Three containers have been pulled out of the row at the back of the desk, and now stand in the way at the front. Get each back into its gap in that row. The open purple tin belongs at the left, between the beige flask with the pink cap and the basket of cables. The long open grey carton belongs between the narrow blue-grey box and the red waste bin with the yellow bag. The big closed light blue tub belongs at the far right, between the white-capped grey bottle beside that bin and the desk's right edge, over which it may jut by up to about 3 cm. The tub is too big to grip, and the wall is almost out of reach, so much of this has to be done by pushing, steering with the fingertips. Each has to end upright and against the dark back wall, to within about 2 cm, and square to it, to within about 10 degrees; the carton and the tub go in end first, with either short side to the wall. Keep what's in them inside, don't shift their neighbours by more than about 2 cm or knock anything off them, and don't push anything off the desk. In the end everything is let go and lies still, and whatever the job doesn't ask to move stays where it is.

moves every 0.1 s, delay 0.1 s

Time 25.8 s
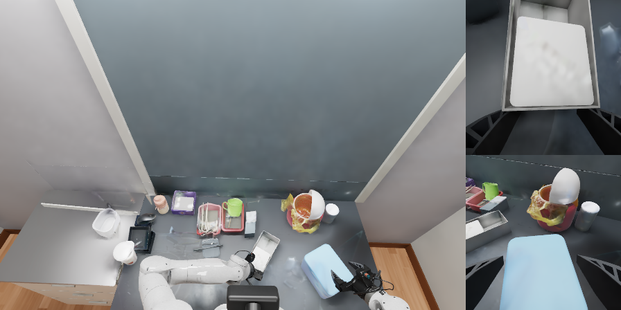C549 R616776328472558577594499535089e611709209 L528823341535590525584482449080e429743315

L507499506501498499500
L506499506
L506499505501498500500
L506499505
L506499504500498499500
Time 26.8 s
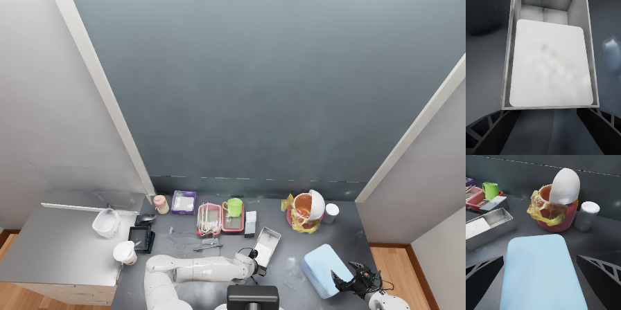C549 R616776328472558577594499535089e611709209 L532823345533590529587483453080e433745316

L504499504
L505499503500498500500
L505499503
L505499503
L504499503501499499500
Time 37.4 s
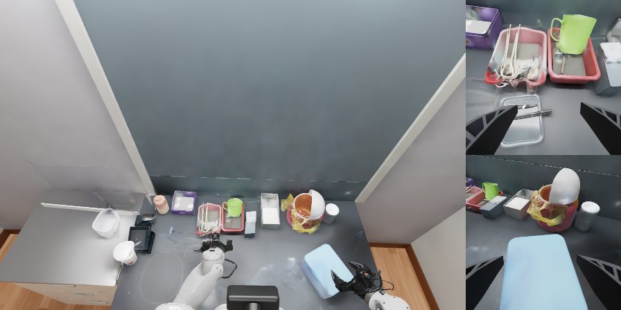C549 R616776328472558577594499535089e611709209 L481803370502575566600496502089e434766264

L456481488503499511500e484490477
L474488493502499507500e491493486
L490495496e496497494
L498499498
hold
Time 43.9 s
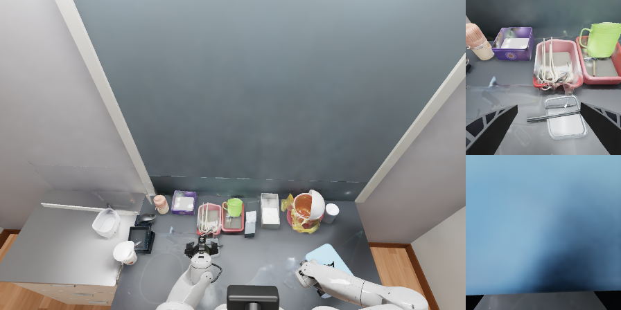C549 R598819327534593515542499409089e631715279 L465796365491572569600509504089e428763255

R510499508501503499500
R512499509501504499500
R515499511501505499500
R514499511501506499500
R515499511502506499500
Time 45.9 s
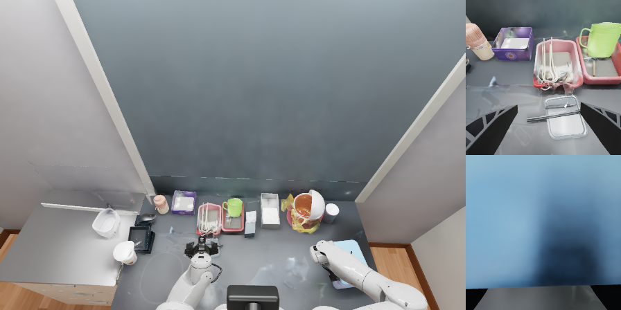C549 R622819340540591503509500400089e630715282 L465796365491572569600509504089e428763255

R515499507500506499500
R512499506500505499500
R513499505501505499500
R514499504501505499500
R517499504500506499500
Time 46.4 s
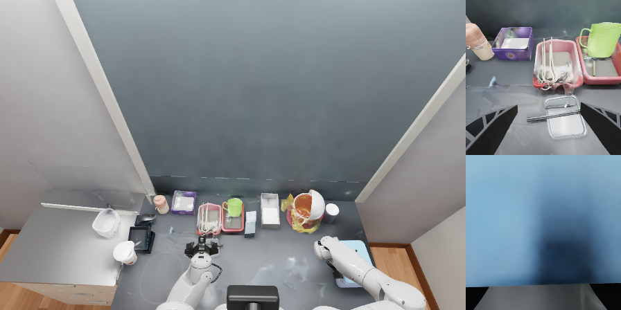C549 R628819342541591500500500400089e630716283 L465796365491572569600509504089e428763255

R517499504500506499500
R516499505500505499500
R515500504500505499500
R515499504501506499500
R512499503500505499500
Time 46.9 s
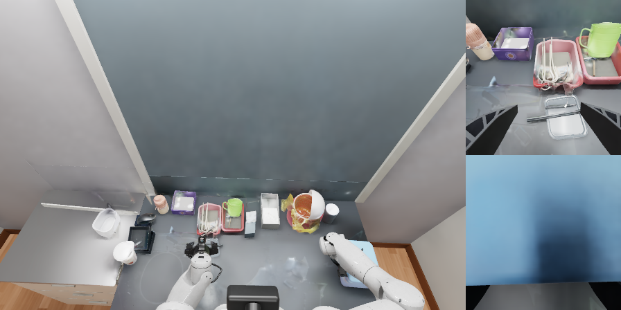C549 R636819344542591496490500400089e630716284 L465796365491572569600509504089e428763255

R512499502500504499500
R510500502500503499500
R511499502501503499500
R509499502
R506499501
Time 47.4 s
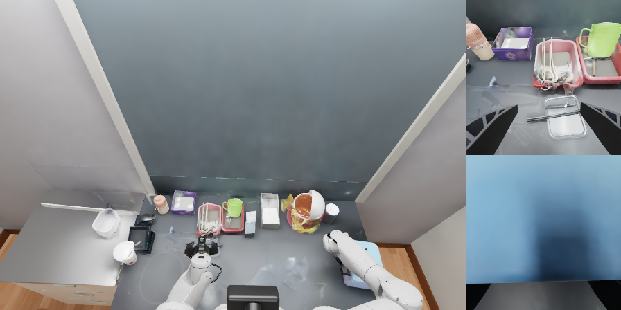C549 R640818345543590493484500401089e629716284 L465796365491572569600509504089e428763255

R505500500
R501499499
R498498499
R496497499
R495497500
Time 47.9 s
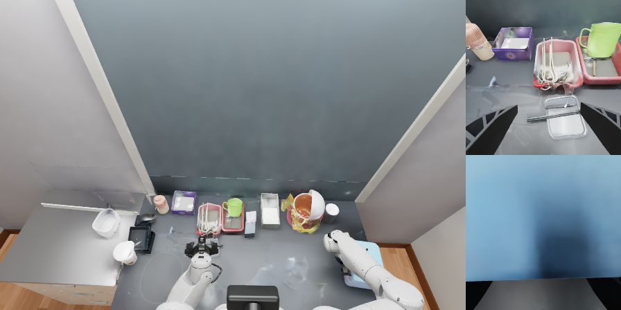C549 R641818345543590493484500401089e629716284 L465796365491572569600509504089e428763255

R496498500
R496498500
R496498500
R497498500
R497498499
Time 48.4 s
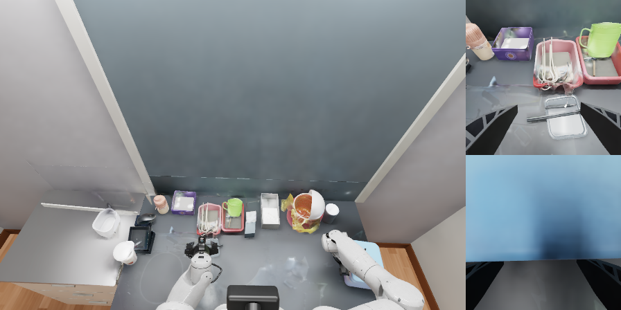C549 R638817344543590493484500401089e630716284 L465796365491572569600509504089e428763255

R496498499
R496498499
R496498500
R497498500
R497499500
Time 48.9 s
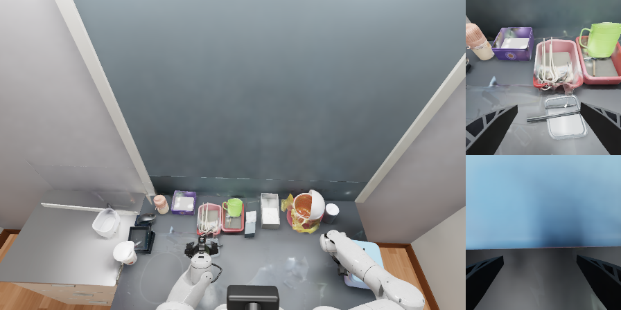C549 R636816344543590493484501401089e630716284 L465796365491572569600509504089e428763255

R497499499
R498499500
hold
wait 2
R499500494499496500500
R498500488499492499500
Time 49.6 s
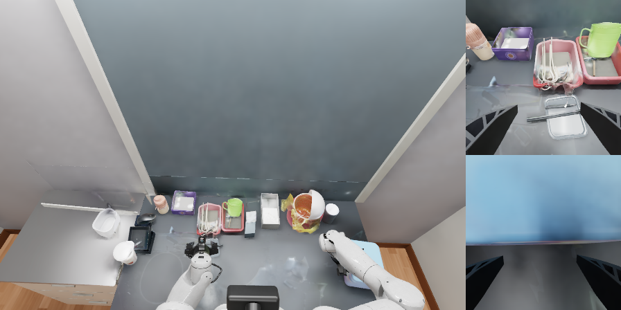C549 R635816344543590494485500401089e630715283 L465796365491572569600509504089e428763255

R497501485498490499500
R496502485498491500500
R497501486499491500500
R497501484499490500500
R496501483498490500500
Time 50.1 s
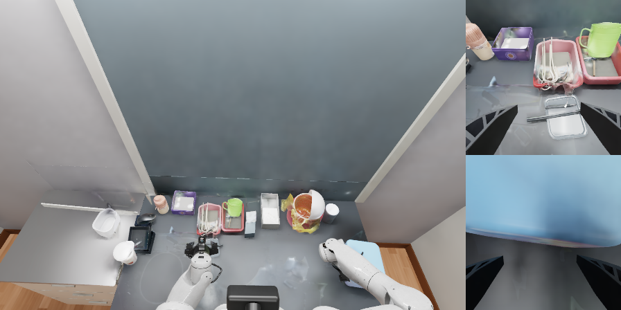C549 R634816338544590500502499400089e632713278 L465796365491572569600509504089e428763255

R497501485498491499500
R497501486499491499500
R496502484499490500500
R497502483498490500500
R497501486498491500500
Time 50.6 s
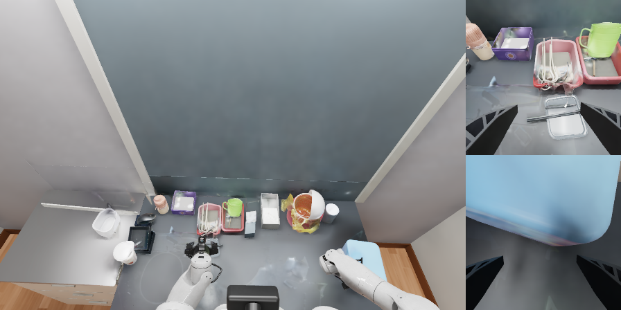C549 R632816331545589506519497402089e633710272 L465796365491572569600509504089e428763255

R498501486499490499500
R499501485499489499500
R498502482498489499500
R499501488499492499500
R500501487498491499500
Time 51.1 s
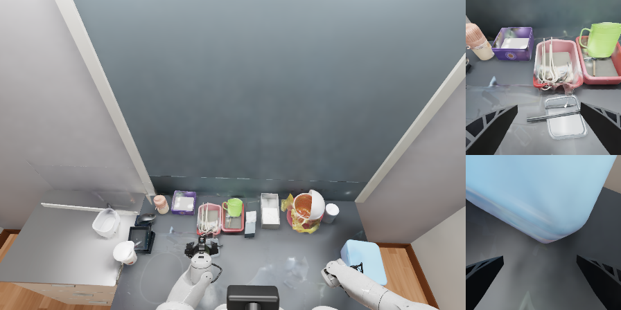C549 R631816324545588513537494407089e634706266 L465796365491572569600509504089e428763255

R502501486499487499500
R503502484499488499500
R505501484498488498500
R506501486498485498500
R505501489499490499500
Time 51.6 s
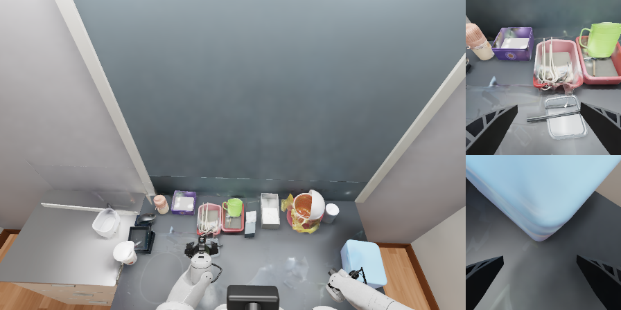C549 R633816319544587522557492418089e635702259 L465796365491572569600509504089e428763255

R507501489499491499500
R509501491499487498500
R509502490499491498500
R509502492499491498500
R512501493500487498500
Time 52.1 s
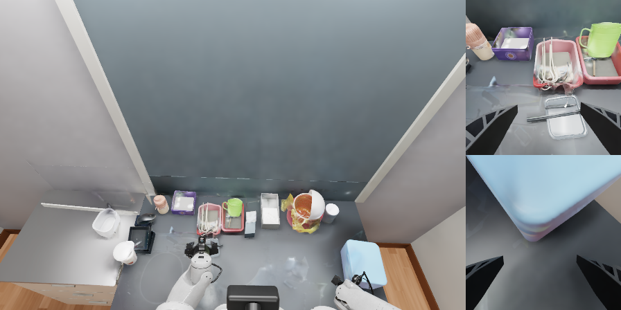C549 R636817315541586530572490431089e634698254 L465796365491572569600509504089e428763255

R513501492500490498500
R514501492499491498500
R513501495500489498500
R516501494500490497500
R511502494499493498500
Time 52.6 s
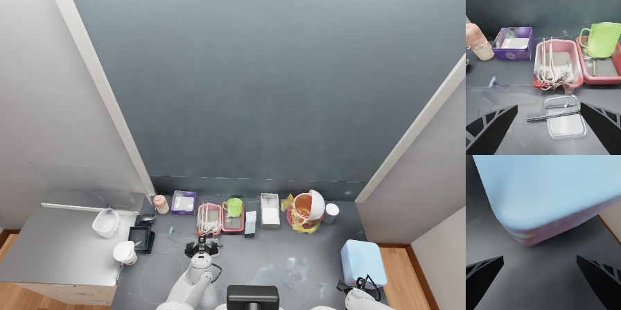C549 R642817314537585539584487448089e634694251 L465796365491572569600509504089e428763255

R510501496499494499500
R510501497500493499500
R511500497500494498500
R509501496500495498500
R508501497500495499500
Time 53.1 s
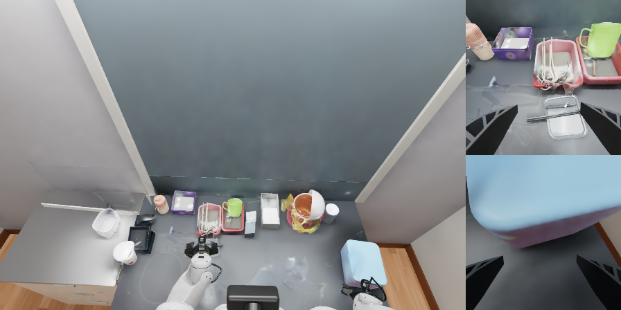C549 R647817313534583543590485458089e633692249 L465796365491572569600509504089e428763255

R508501497500495499500
R507501497500497499500
R505501497500497500500
R505500498500496500500
R507500497500497499500
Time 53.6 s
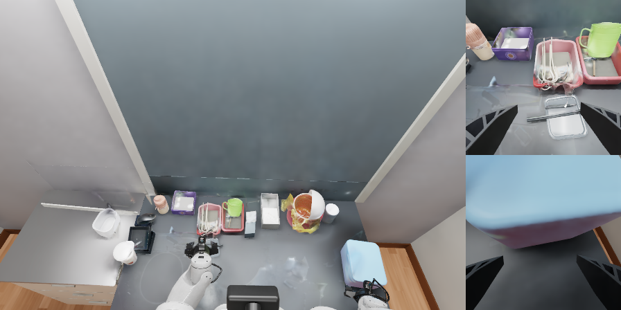C549 R649817313531583547593485465089e633692249 L465796365491572569600509504089e428763255

R506501497500497499500
R505501498499497499500
R505501498499497499500
R505500499500497499500
R505500498501497499500
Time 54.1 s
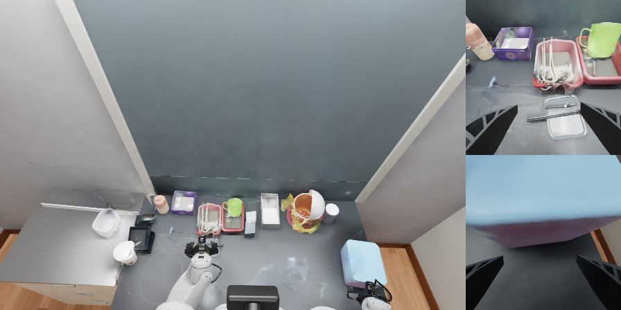C549 R652817312529583548594483471089e633691249 L465796365491572569600509504089e428763255

R505500498500496500500
R505501497499497500500
R507500498500497499500
R504500499
R503501498
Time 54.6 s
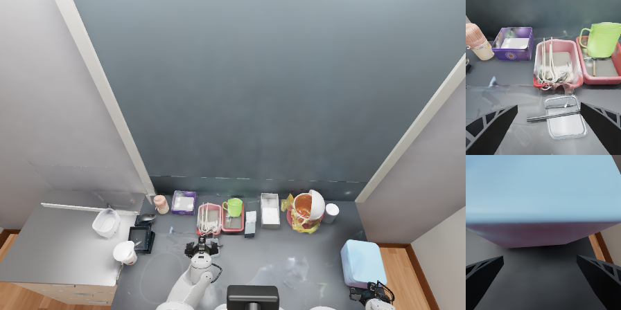C549 R654817312527582551596483476089e633691249 L465796365491572569600509504089e428763255

R501501498500499500500
hold
hold
hold
hold
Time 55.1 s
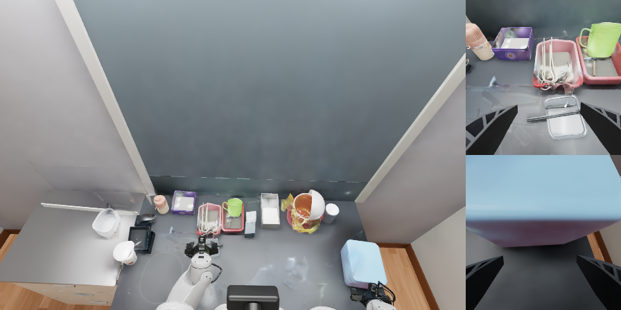C549 R654817312527582551596483477089e633691249 L465796365491572569600509504089e428763255

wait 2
R502501506501497499484
R504502512502495499484
R505502514503494500491
R503501511502496500500
R503500511
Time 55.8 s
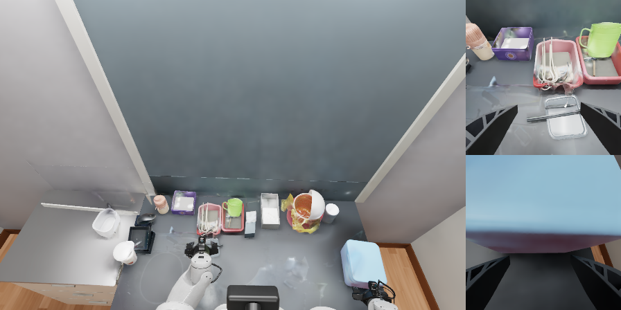C549 R656818315524580554597483483074e633693250 L465796365491572569600509504089e428763255

R501500515501501500500
R501499518
R501499518
R502498518501501500500
R502497521
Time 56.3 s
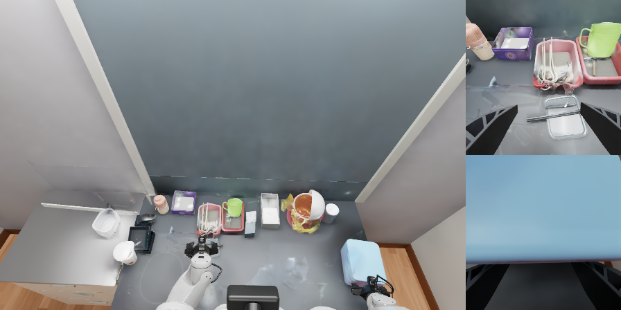C549 R657819320524581554597483482074e634695252 L465796365491572569600509504089e428763255

R501497521501501500500
R501497519
R501497519502501499500
R502498518502502498500
R501498520
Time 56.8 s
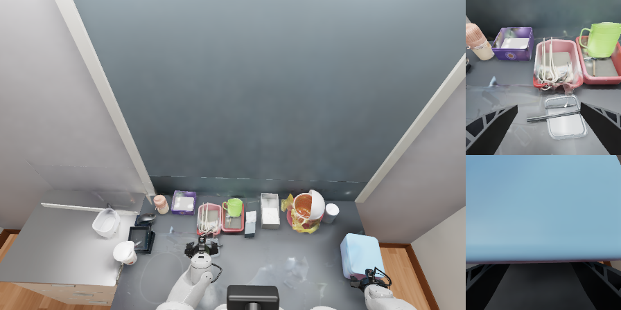C549 R658819327526580553596482480074e634698255 L465796365491572569600509504089e428763255

R501497520502501499500
R502497521
R502497520502501498500
R502497520502501498500
R501498519
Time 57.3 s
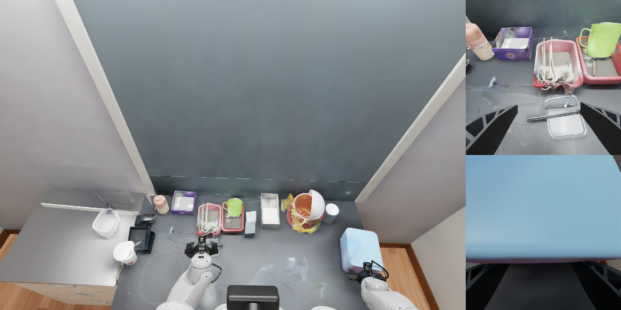C549 R659819335529579554595479478074e635701258 L465796365491572569600509504089e428763255

R502497520502501499500
R502497520502501498500
R502497520502500498500
R503497520502499498500
R503497520
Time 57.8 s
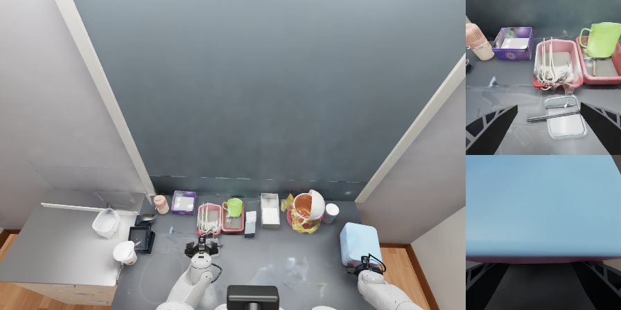C549 R660819342532578554595477478074e635704262 L465796365491572569600509504089e428763255

R503497520502500498500
R503497520502500498500
R502497519502500498500
R503496518502499498500
R503497519502498498500
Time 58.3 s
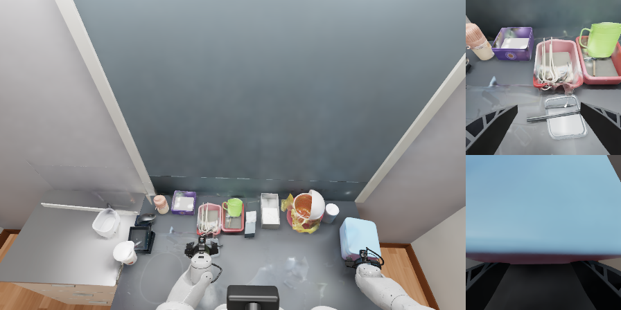C549 R662819349534576555594474478074e634707265 L465796365491572569600509504089e428763255

R504497519502498498500
R503497519
R503497519501499498500
R503496520502498498500
R503496520502498498500
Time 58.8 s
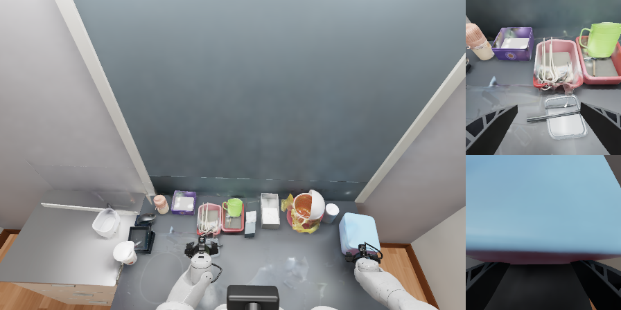C549 R664819356535574557594471480074e634710269 L465796365491572569600509504089e428763255

R503497519
R502497519502498498500
R502497519502497498500
R503497519502498498500
R503497519502498498500
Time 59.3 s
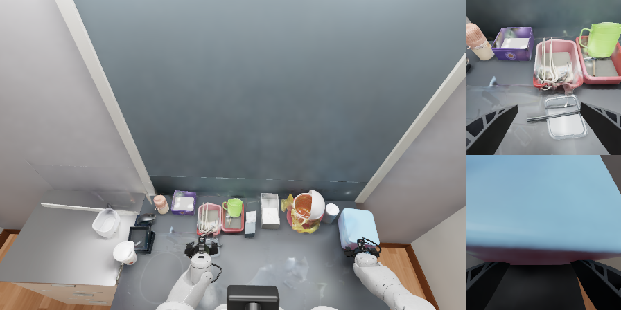C549 R666819364536572559593468483074e633713274 L465796365491572569600509504089e428763255

R502497519502498499500
R503496519502498499500
R503496520502497498500
R503496519502497498500
R502497518502498499505
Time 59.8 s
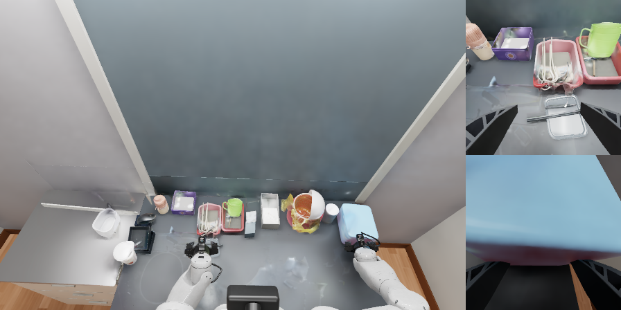C549 R668819371535571561593465486074e631716278 L465796365491572569600509504089e428763255

R502497519501498499505
R501497520501498498500
R501497519502498498500
R501497517502497499500
R501497515
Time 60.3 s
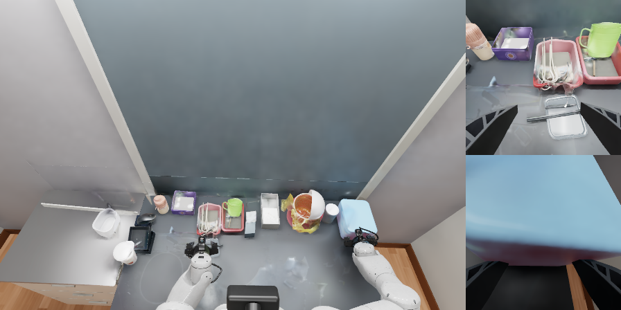C549 R669819378535569563592463490078e629719283 L465796365491572569600509504089e428763255

R501497514501498499500
R500497514
R500498513501499499500
R500498512
R499498509501499499500
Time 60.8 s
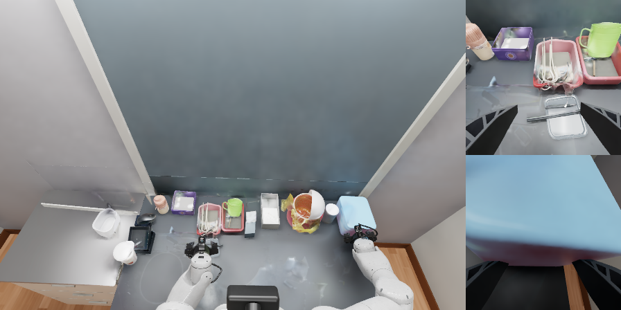C549 R671819383535568564592461492078e627721287 L465796365491572569600509504089e428763255

R499497508
R499498509
R499498509
R498498509
R498497508
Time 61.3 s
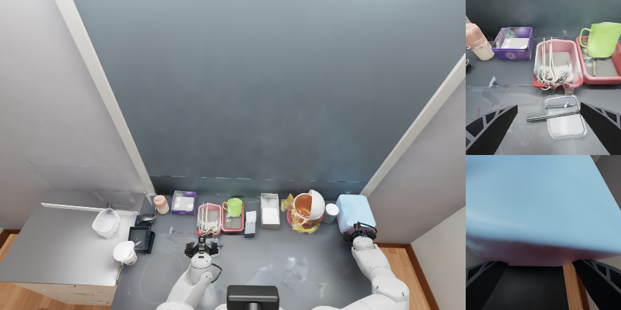C549 R671819386535568565591460492078e626722289 L465796365491572569600509504089e428763255

R498497508
R498498508
R498498509
R498497509
R498497509
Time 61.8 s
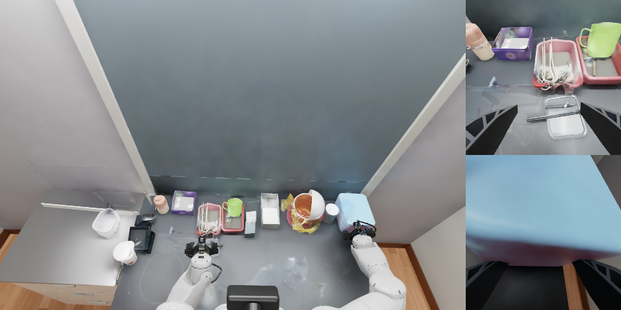C549 R671819388535568565591460492078e625723291 L465796365491572569600509504089e428763255

R498498508
R498498508
R498497508
R498497507
R498497506
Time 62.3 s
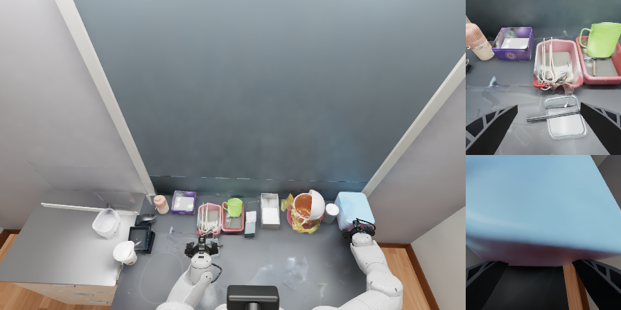C549 R671819390535568565591460492078e624724293 L465796365491572569600509504089e428763255

R498498505
R498498504
R498498504
R498498504
R498498503
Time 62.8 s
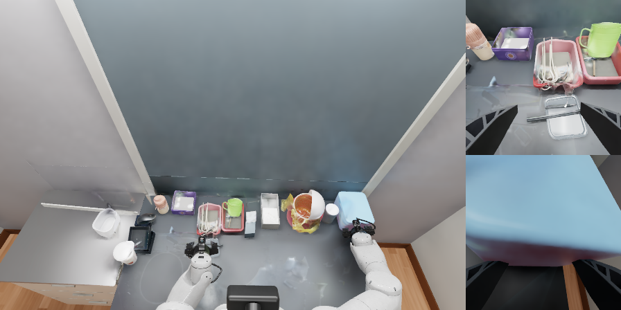C549 R671819391535568565591460492078e623724293 L465796365491572569600509504089e428763255

R499498502
hold
hold
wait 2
R500498494
R499496489
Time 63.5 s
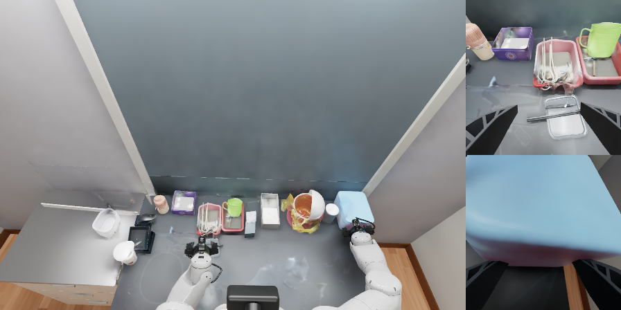C549 R670818391534567565592461492078e624724293 L465796365491572569600509504089e428763255

R500497484
R500497484
R499499486
R499497487499500500512
R498494486499500500512
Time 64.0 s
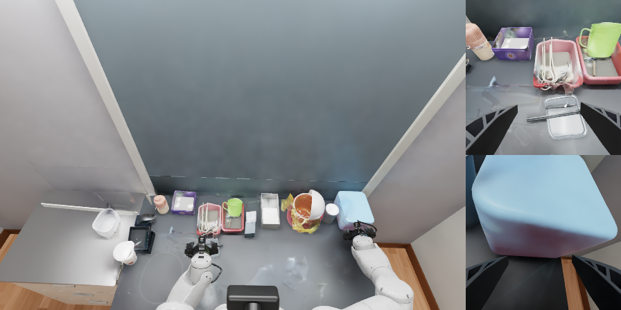C549 R669815386534567566592461492081e628720287 L465796365491572569600509504089e428763255

R499492485499500500506
R498493486
R499493486
R498493486
R499493486
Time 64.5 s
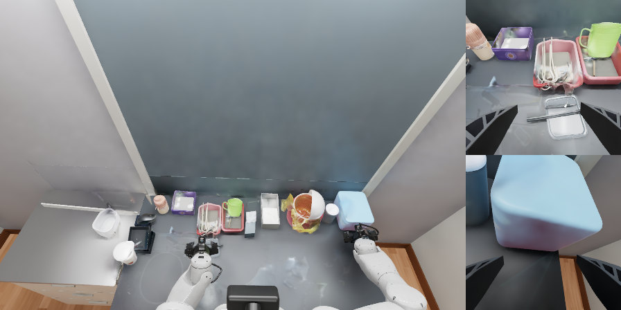C549 R667810381534567566592462492089e631715281 L465796365491572569600509504089e428763255

R500497490
R501501494
R501502496
R502503497
R502503496
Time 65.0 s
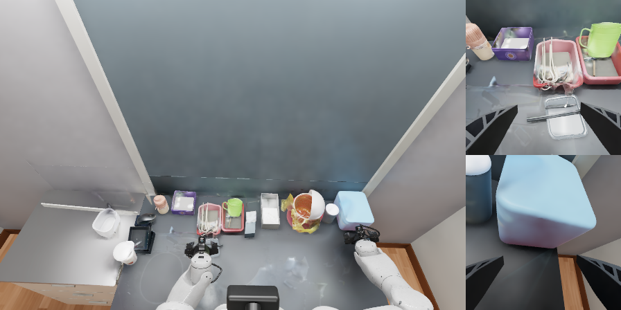C549 R666809379533567566592462492089e632713278 L465796365491572569600509504089e428763255

R502503496
R501502497
R501501498
hold
hold
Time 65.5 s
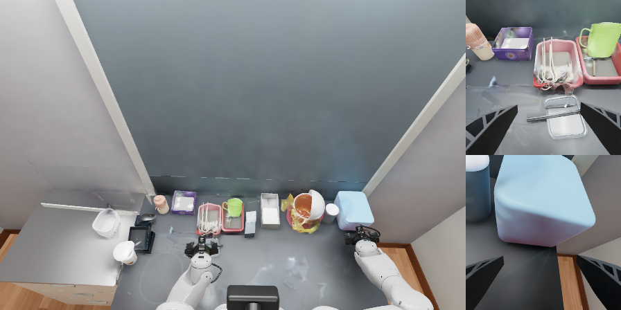C549 R667809378534567566592461492089e632713278 L465796365491572569600509504089e428763255

hold
hold
hold
hold
hold
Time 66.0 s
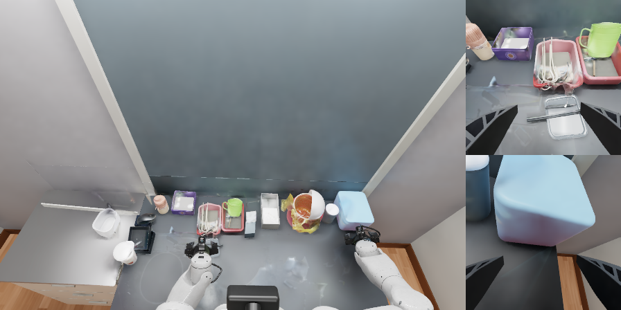C549 R667809378534568566592461492089e632713277 L465796365491572569600509504089e428763255

hold
hold
hold
hold
hold
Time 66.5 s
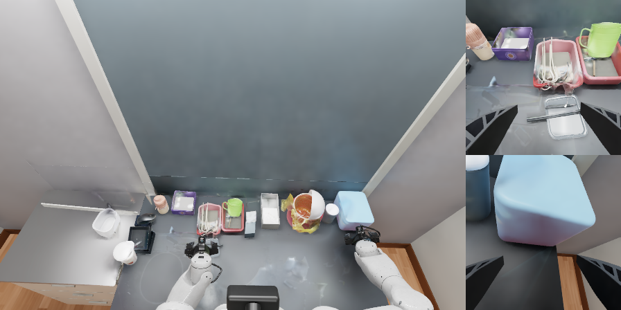C549 R667809378534568566592461492089e632713277 L465796365491572569600509504089e428763255

done
